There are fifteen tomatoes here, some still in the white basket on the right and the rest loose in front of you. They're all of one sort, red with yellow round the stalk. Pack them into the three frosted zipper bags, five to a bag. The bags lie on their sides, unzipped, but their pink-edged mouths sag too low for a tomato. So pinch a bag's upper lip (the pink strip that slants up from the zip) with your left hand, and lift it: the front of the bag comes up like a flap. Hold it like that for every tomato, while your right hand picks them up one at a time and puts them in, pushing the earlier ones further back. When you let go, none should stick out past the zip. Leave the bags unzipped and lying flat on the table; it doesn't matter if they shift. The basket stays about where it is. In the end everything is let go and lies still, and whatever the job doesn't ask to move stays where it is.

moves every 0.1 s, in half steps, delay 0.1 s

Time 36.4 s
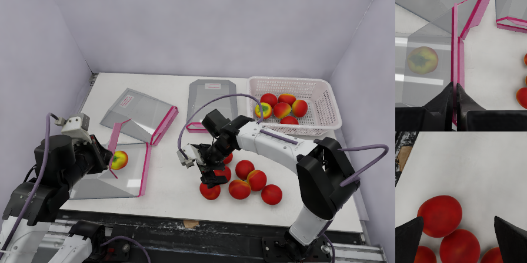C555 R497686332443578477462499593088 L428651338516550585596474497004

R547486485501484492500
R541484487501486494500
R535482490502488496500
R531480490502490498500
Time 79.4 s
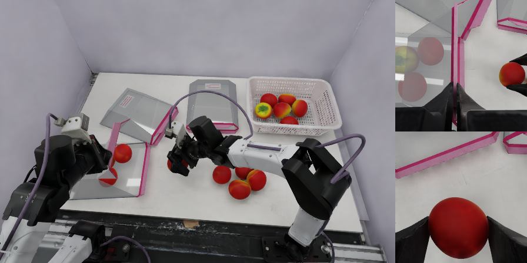C555 R470684346420557519531511594068 L428651338515549586597474498004

R415516463519464524490
R422514469517468524490
R414514471517470526490
R405504479518474530490
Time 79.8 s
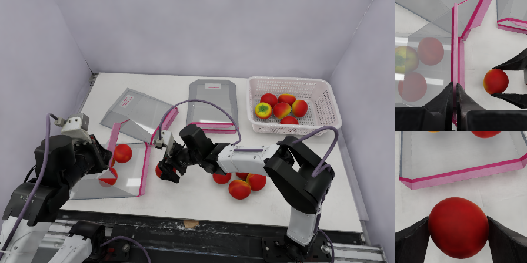C555 R462687341414550512519508598068 L428651338515549586597474498004

R393496482518476534490
R384492487516480538490
R380486493515486541490
R381482497513490543490
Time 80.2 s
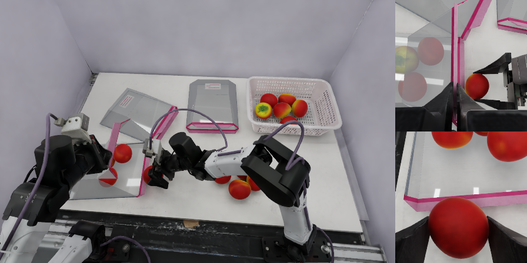C555 R448692338409541505507505600068 L428651338515549586597474498004

R411478500510494535490
R407472500510496537490 L508496501501500494497
R406466503510498539490 L518490500502504486497
R396464506511498543490 L522488501502504484497
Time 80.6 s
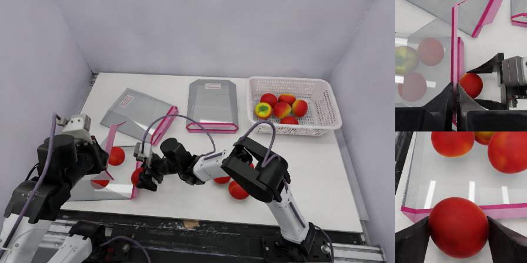C555 R438696338406533502505506600068 L424653339508553585599483501004

R401462501513498541490 L528488501502506480497
R415458500512500539490 L532488500502508480495
R427460498512500535490 L532492498502508480494
R431462496512502531490 L532494496500508482493
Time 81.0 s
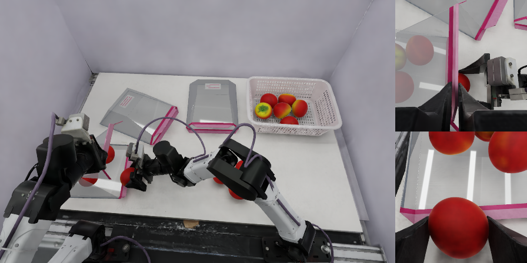C555 R428696339403524501503506600068 L424652339506551585599484502008

R437462495511502529490 L532494496500508482493
R445464494511502527490 L532496496500508482492
R449464496511502525490 L532496496498510482491
R451466495510504521490 L532496496498510482491
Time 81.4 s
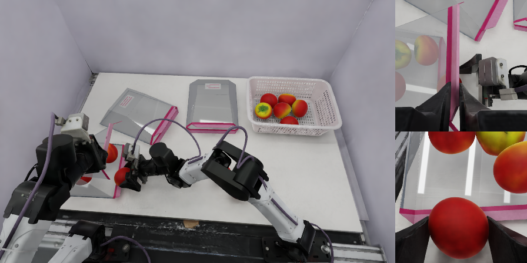C555 R424696339402519501502505600068 L424652339506551586599483503010

R457466497510504519490 L532496496498510482491
R465466496510504519490 L532496496498510482490
R475466497510504519520 L532496496498510482490
R481466496510504517520 L532496496498510482490
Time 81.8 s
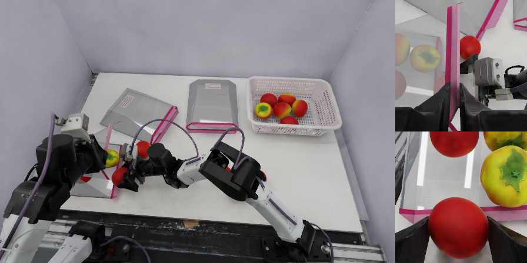C555 R421696339401517500501505600068 L423652339506551586599483503010

R481466496510504517519 L532496496498510482490
R485476496508502513500 L518502496497506492492
R490482501505504511500 L500508496
R490482501505504511500 L492510497497498506500
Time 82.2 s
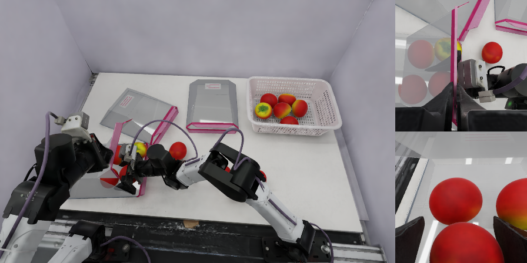C555 R420694338401514501501504600086 L429650339516549586596473498004

R490482501505504511500 L492510497497498506500
R490482501505504511500 L492510497497498506497
R490482501505502511500 L492510497497498506497
R490484499505502509500 L492510499497498506497
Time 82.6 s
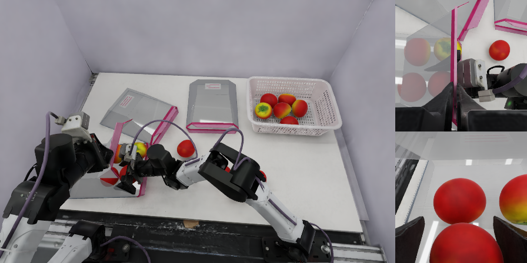C555 R420694338401514502502504600086 L429650339516549586596473498004

R492484499507502509500 L492510499496498504497
R494486499505500507500 L492510499
R496486498505500506500 L492508499
R498488498 L494508499
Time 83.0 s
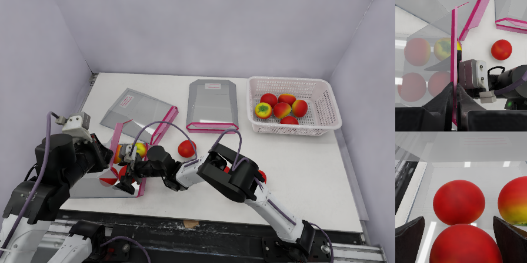C555 R419693338401511503503503600086 L429650339516549586597474497004

R498490500 L494506499
R500492500 L494506499
R500494500 L496506498
R500496498 L498504498
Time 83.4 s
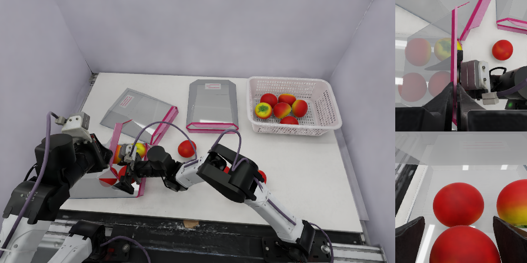C555 R419693338401510503504502600085 L428650339515550586597474498004

L500506498
L498506498
L498504498
L498504498
L500504498
L500504498
L500504496
L500504496
R524488499501500492500 L498504498
R546480499500500484500 L500506498
R572470498499500474500 L500506498
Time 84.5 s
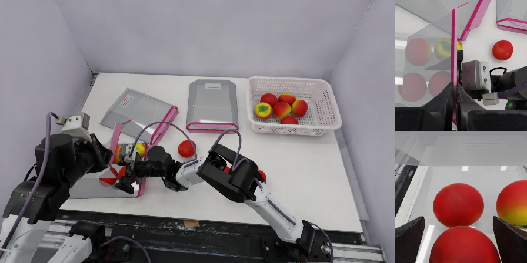C555 R419692338401510503503501600086 L428650339515550586597474498004

R591468502496500466500 L500504498
R603480502493498458500 L500504498
R589518504489500459500 L500504498
R600548509484502451500
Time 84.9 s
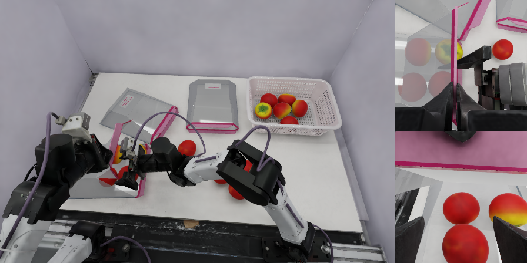C555 R426678336401512503502495600086 L428650339515550585597475497004

R607566506482502446500 L498504498
R623566502481500440500 L498504498
R607550504482500450500 L498504498
R606544516483500454500 L500504498
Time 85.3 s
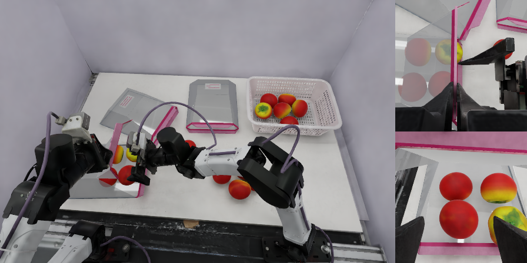C555 R436676339403526504503495600086 L428650339515550585597475497004

R607558524483500454500 L500504500
R615568535480500452500 L500504500
R596556529481500460500 L498504498
R585538537484498466505 L496500498
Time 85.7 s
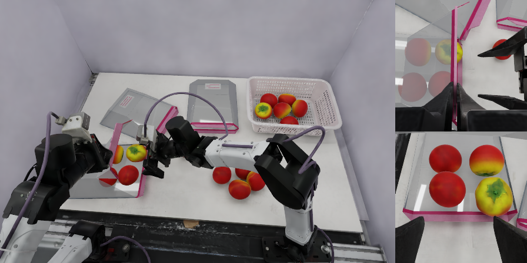C555 R449677345409541506505495600086 L428650339515550585597475497004

R577528540484496470505 L494498499
R583528553484496470500 L492498499500500498497
R577536542483498472500 L492498499
R583554537478498468500 L490494499500500496497
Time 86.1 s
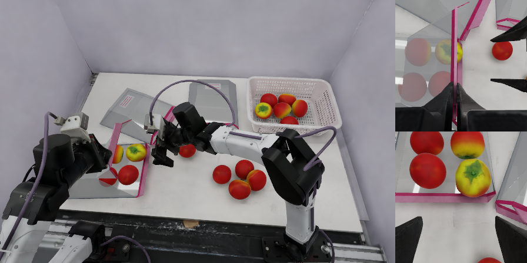C555 R457674355412547508505492600091 L428650339516549586596473498004

R586572529476496464500 L488492499500500496497
R595576536474496463500 L486488500499502494497
R583572525474496467500 L488490499
R596570511472498467500 L488490497498504496497
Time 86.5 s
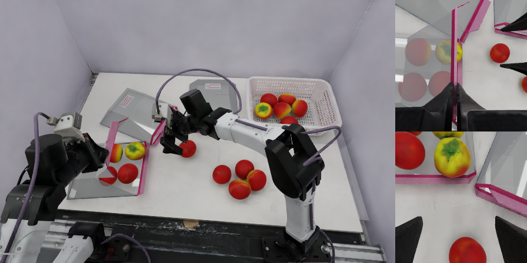C555 R463674363416553509505490599091 L426649339516548586595470499004

R598566493472496469500 L488490497
R601564487470496469500 L488490499498504496497
R595556487473498473500 L490490499
R577546485473498479500 L494494499
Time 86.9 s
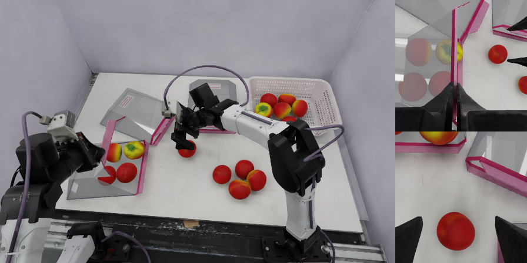C555 R475678369422562509504490599091 L423647339518547586594466499004

R566544478474498481500 L494494499498504498497
R559540473474498483500 L492492499
R557538473474500485500 L492490501498502496497
R555534474476500485500 L494492501
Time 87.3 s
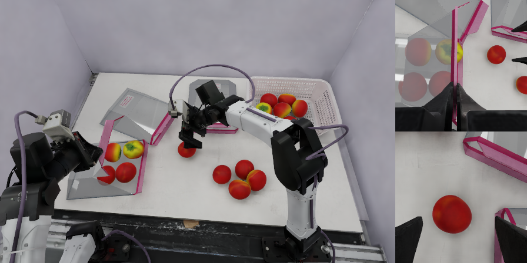C555 R481680370426566508503491600091 L422646339519547586593464499004

R553532474476500487500 L494492499
R551530472476500487500 L494494499498504498497
R547528472477502489500 L496494498
R543526471477502489500 L494492499
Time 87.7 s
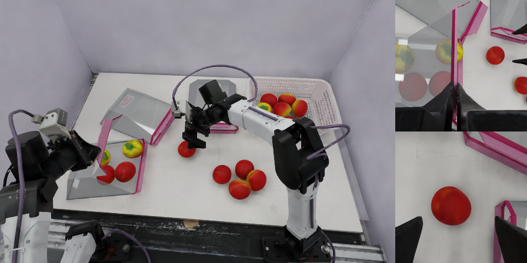C555 R484681371427568508502491600091 L421645339520547586593462499004

R539526471477502491500 L494492499498504498497
R535524470477502491500 L494492499
R535524470477502491500 L498494498
R535524470475504491500 L502496498
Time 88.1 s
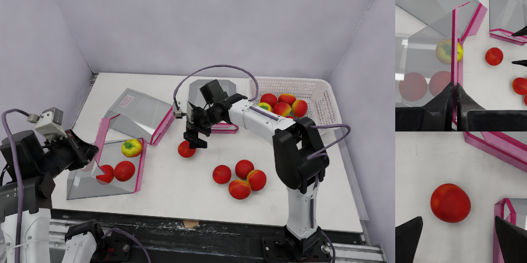C555 R485681371428569508502491600091 L420644339520546586592461500004

R535524470477504491500 L502498498
R531522472477504493500 L502496498
R523518471479502494500 L502496498
R513516472483500496500
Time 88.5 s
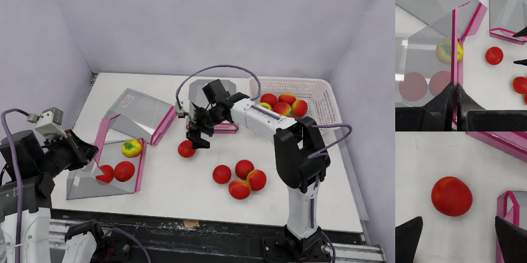C555 R488682370429570506503495600091 L420644339521547586592461499004

R507512475488498497500
R502510484492498497500
R501508490
R499506494
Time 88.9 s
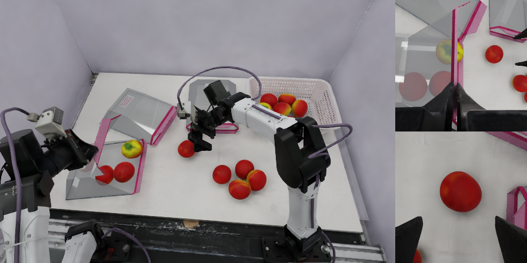C555 R489683367430571502503500600091 L420644339521548585592461498004

R498504498
R498504500
R498504502
R498504502
R498504502
R498504502
R500504502
R500504502
R500504502
R498504502
R492514503
R486526504
R477548507
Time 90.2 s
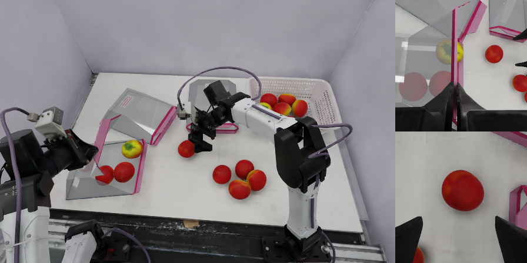C555 R489684367430572501503501600091 L420644339521548585592461498004

R468566506
R458576505
R454576505
R459562509
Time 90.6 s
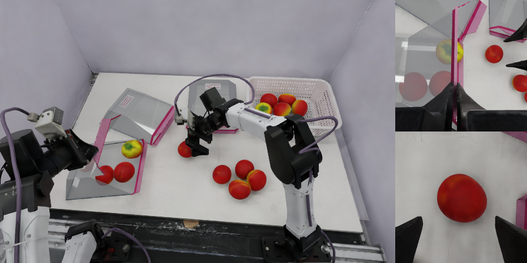C555 R486692368430572500502502600091 L420644339521547585592461498004

R467548512504504502500
R475536513504506500500
R479530512504506500500
R483526508504504498500
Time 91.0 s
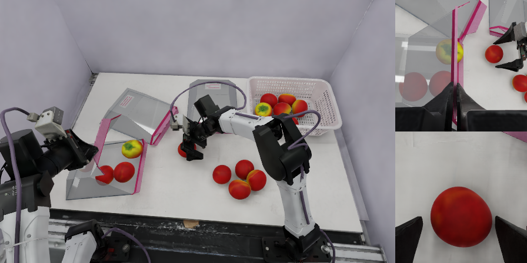C555 R481700368429571499502503600091 L420644339522547585592461498004

R487522506504504498500
R491518505504504498491
R494512505504504498491
R496510504504504496460
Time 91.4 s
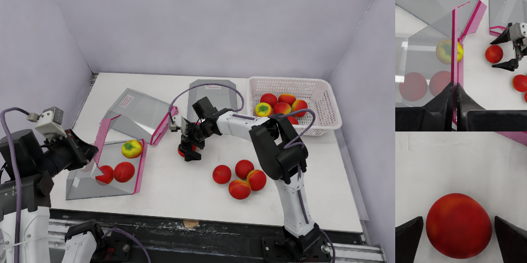C555 R479702368429570500502502600086 L420644339522547585592461498004

R498510502502504496460
R500508500501504494462
R500506500502504496465
R500484500502504496465
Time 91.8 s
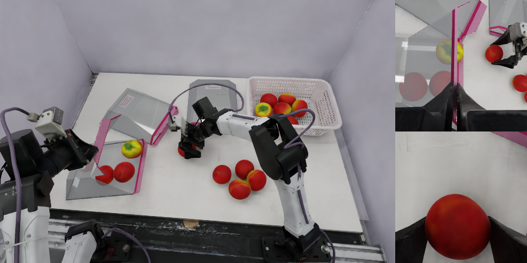C555 R479702369429570501502502600071 L420644339522547585592461498004

R500464498502502496465
R489426491502502498490
R478388484502502502490
R448362472503502510490
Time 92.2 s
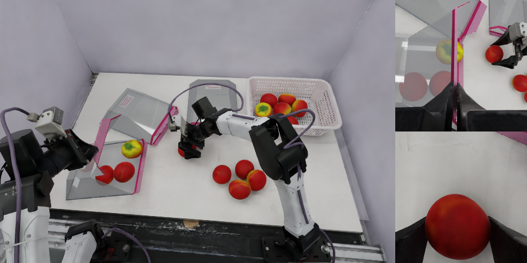C555 R479702368430571499503503600071 L420644339522547585592461498004

R422342465508502519490
R435368473508502519490
R441394475506504519490
R450418484506506517490
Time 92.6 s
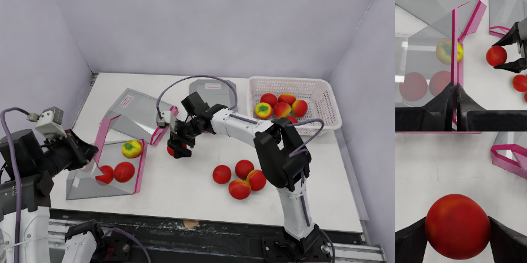C555 R471689362427568498501503600071 L420644339522547585592461498004

R450424488506506519490
R448420488510504519490
R452420489512502519490
R461422494512504519490
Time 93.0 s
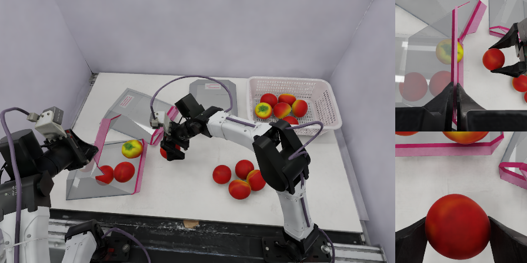C555 R464686358424565497502506600071 L420644339522547585592461498004

R468426502512504517490
R472430503512504517490
R474434501512504515490
R474434499512502515490
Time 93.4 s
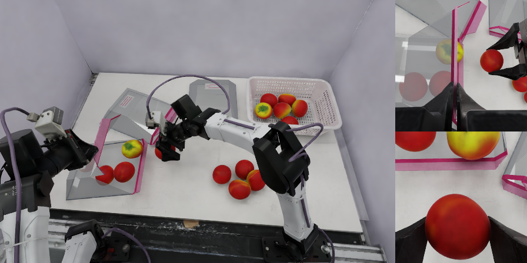C555 R461683356422563498502506600071 L420644339522547585592461498004

R474434499512502515490
R478434500512502515490
R482436504514504513490
R485436508514504513490
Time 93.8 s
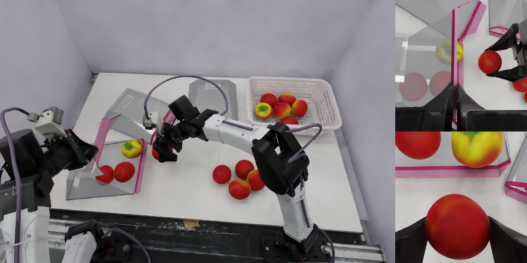C555 R459682355421561498502507600071 L420644339522547585592461498004

R489440507513504511490
R491442507513502511490
R491444509513502511490
R491444507513502511490
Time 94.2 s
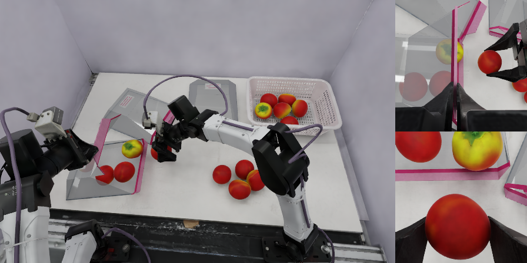C555 R458681355421561498502506600071 L420644339522547585592461498004

R491448507511502509490
R493462505509502507490
R496486504
R499502506
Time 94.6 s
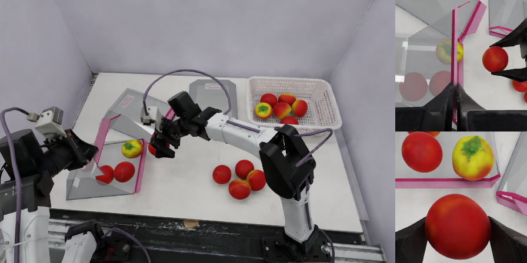C555 R457674355418557502503501600071 L420644339522547585592461498004

R500508504
R500508502
R500508502
R500508502
R500508502
R500508502
R500508502
R500508502
R500506502
R491514505498500500490
R481520508498500504490
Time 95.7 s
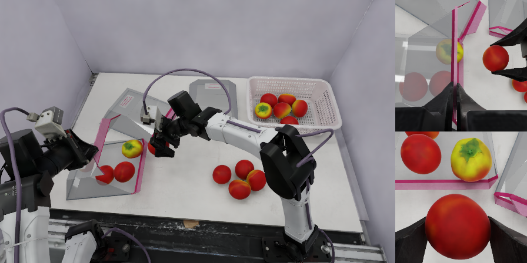C555 R457674356418557503503500600071 L420644339522547585592461498004

R461530514499500508490
R445532516500500514490
R431526514502498520490
R421518509503498524490
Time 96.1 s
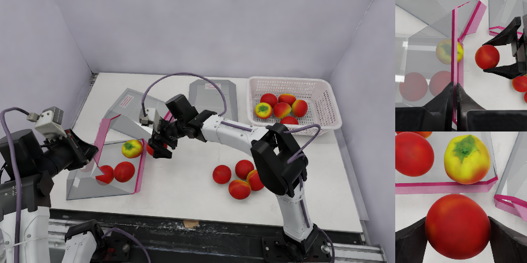C555 R453680358417556503505502600071 L420644339522547585592461498004

R418502503503496526490
R416492502505496528490
R419486499505496528490
R425486494505496528490
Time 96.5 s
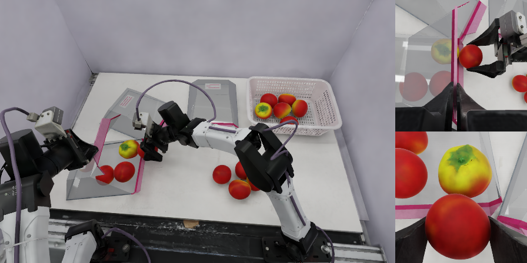C555 R443685359413550503505502600071 L420644339522547585592461498004

R441486493502496522490
R451494490502496518490
R458498489500496514490
R463500490500496514490
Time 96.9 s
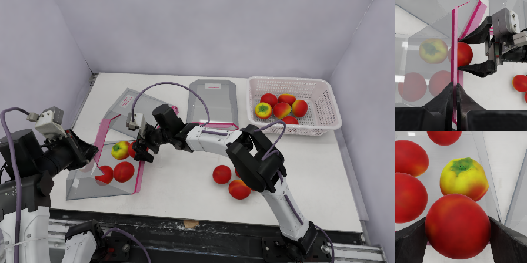C555 R436684359409541504505501600071 L420644339522547585592461498004

R465498490499496512490
R471498491499496510490
R473498489501496510490
R473498489501496510490
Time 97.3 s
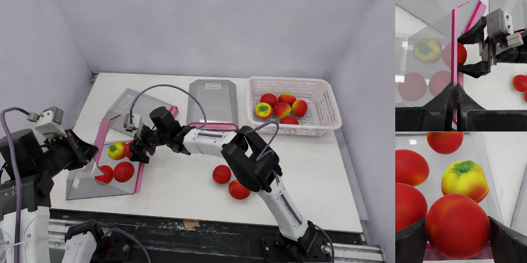C555 R432685359407538504505501600071 L420644339522547585592461498004

R472498487501496510490
R477498489501496508490
R481498490501496506490
R487496491
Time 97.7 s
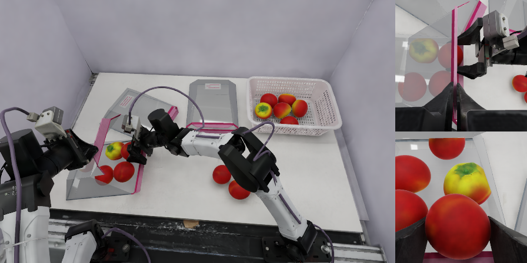C555 R430685358406535504505501600071 L420644339522547585592461498004

R489496493
R491496493
R491496493
R491496493
R493496493
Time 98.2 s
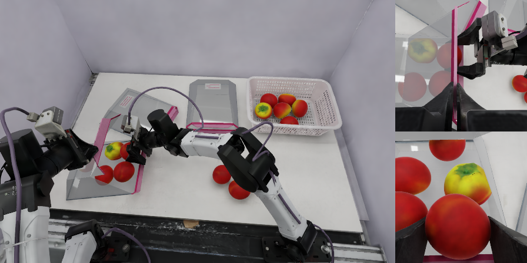C555 R429686358406534504504501600071 L420644339522547585592461498004

R496496496
R498496498
hold
hold
